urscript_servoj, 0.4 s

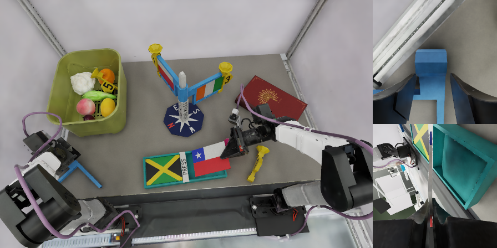R joints 10 85 40 -33 -61 13, 181 -117 110, -7 89 -46, 3 -46 -89, 4. L joints 39 84 37 -10 -3 -6, 230 504 27, 37 39 -85, 73 -69 0, 55. Camera -33 32 816, 45 -3 -89, -7 -100 -1
servoj([0.1810, 1.4812, 0.7053, -0.5815, -1.0700, 0.2245]) # right
rq_move(244) # right
servoj([0.6841, 1.4635, 0.6402, -0.1787, -0.0574, -0.1123]) # left
rq_move(96) # left

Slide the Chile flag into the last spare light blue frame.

rq_move(255) # right
servoj([0.6848, 1.4667, 0.6239, -0.1487, -0.0561, -0.1054]) # left
rq_move(95) # left
